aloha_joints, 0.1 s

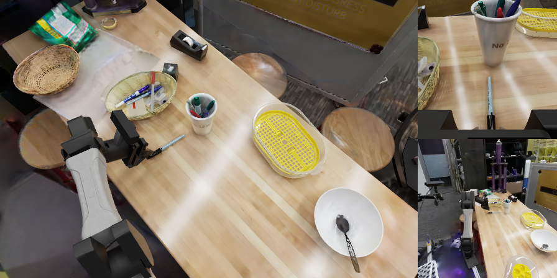R joints 58 123 110 -65 57 75, 337 317 53, 77 -34 -54, -40 -92 1, 29. Camera 157 0 786, 37 22 -90, 51 -86 0
[1.015, 2.140, 1.928, -1.140, 0.992, 1.302, 0.39]

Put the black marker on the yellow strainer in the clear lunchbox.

[0.997, 2.132, 1.897, -1.076, 0.985, 1.252, 0.40]
